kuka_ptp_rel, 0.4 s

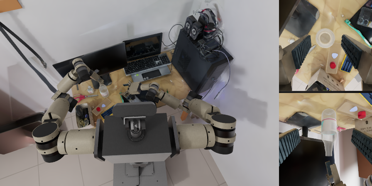R joints -46 102 34 -74 -140 -52 -10, 455 110 148, 28 78 -56, -94 34 0, 76. L joints -147 -85 138 -98 -46 113 -29, 491 268 228, 22 -15 -96, -57 -82 0, 49. Camera -188 -18 1236, 49 -1 -87, -5 -100 -2

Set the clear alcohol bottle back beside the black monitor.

END
